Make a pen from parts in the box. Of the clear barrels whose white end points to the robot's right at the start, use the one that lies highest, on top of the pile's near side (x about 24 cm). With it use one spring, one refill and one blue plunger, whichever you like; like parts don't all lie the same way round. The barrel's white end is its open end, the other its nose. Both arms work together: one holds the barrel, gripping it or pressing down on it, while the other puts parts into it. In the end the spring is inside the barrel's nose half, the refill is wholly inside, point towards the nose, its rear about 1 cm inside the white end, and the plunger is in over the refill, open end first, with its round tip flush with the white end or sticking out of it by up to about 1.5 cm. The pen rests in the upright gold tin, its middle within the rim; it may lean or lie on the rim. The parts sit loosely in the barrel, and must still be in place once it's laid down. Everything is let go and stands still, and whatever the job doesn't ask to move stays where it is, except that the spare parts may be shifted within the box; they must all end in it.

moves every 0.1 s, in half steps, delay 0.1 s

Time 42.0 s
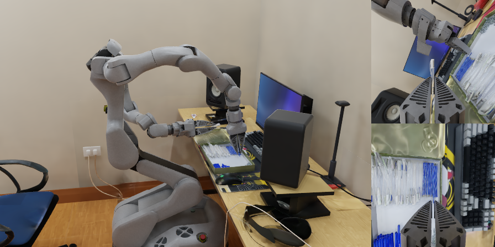C520 R570700687512599503597488518007e501572635 L543672718595504531510590458008e422659760

R504508499
R504508501
R504504501
R504504501
R504504501
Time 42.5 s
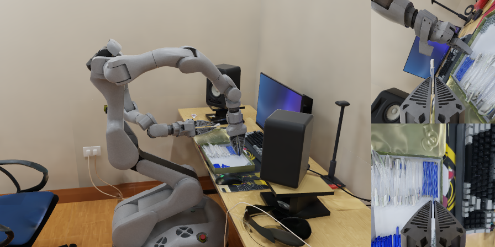C520 R570702687512599503598488518007e501574635 L543672718595504531510590458008e422659760

R504504501
R504504501
R504506501
R504504501
R504504501
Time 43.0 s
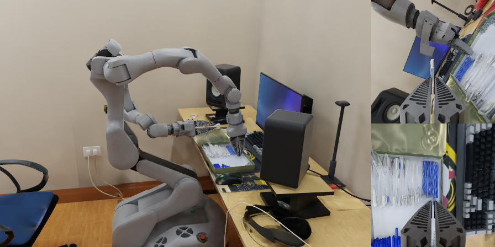C520 R570703687512599503598488518007e501575636 L543672718595504531510590458008e422659760

R504504501
R504506501
R506504502
R504504501
R502504501
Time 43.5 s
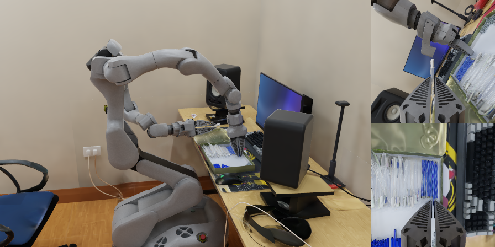C520 R570704687512599503597487518007e501576636 L543672718595504531510590458008e422659760

hold
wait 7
R502502501498500499493
R502502501498500499493
hold
hold
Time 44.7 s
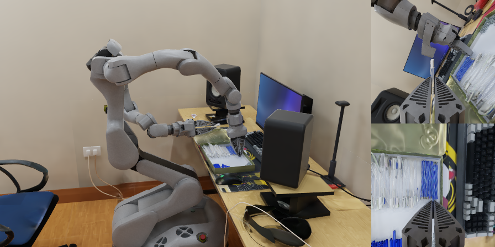C520 R571704688513599502597487519001e501576636 L543672718595504531510590458008e422659760

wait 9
R497480495
R495462496
R491440493497498495500
R488428492493498494500
R483412487485494488500
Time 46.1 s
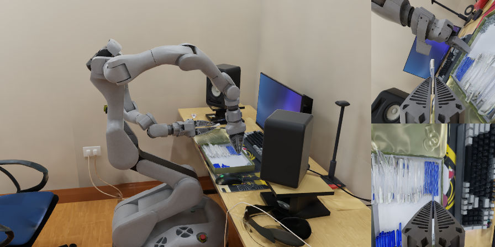C520 R568697686513599500597487520001e500569636 L543672718595504531510590458008e422659760

R478402482476490481500
R470398479473488478500
R473396476473488476500
R474396474471486477500
R474398474471486477500
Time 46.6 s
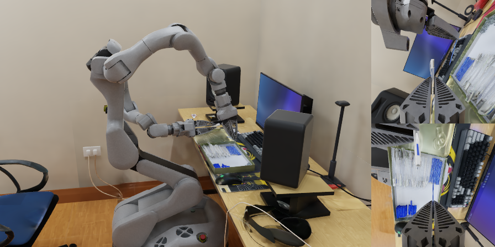C520 R561676680529594482592478531001e493547640 L543672718595504531510590458008e422659760

R476408483476490481500
R477418487480492484500
R482438499489494489500
R485454508493498494500
R490464514
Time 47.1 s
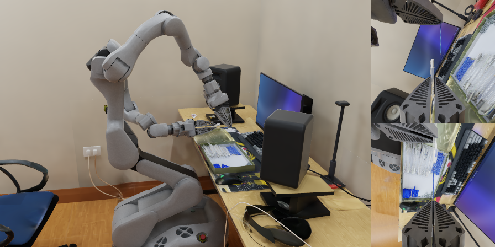C520 R555658677541586470587473542001e483534647 L543672718595504531510590458008e422659760

R487468517e494492498
R493478511e500496492
R498492499
hold
hold
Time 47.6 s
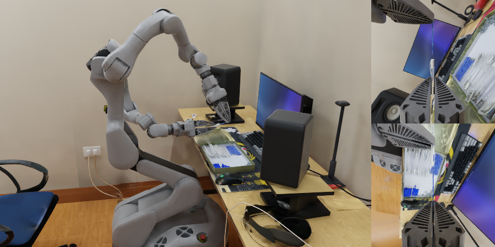C520 R553653679542585469587472542001e482532648 L543672718595504531510590458008e422659760

hold
R500502500
R499504502
R499506502
R501504502
R503502505
R502500507e508508492
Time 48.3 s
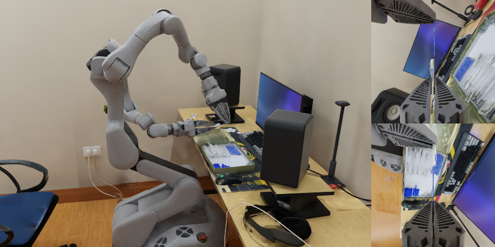C520 R553654679541585469587473542001e482533648 L543672718595504531510590458008e422659760

R502500509e508508492
R499504502
R499502504
R500500506
R500502506
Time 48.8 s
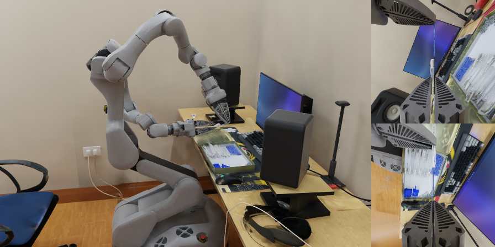C520 R553655680542585469587473542001e484534648 L543672718595504531510590458008e422659760

R498502506
R498502508
R500502508
R500500506e506506493
R501500504e507506491
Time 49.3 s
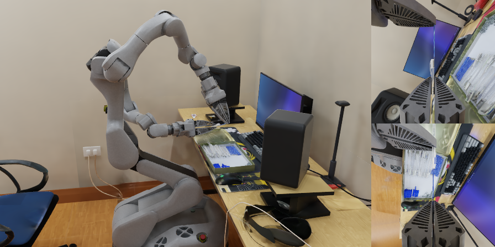C520 R553655681542585469586473542001e484535648 L543672718595504531510590458008e422659760

hold
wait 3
R498498501
R497496503
R496498507
R498500508
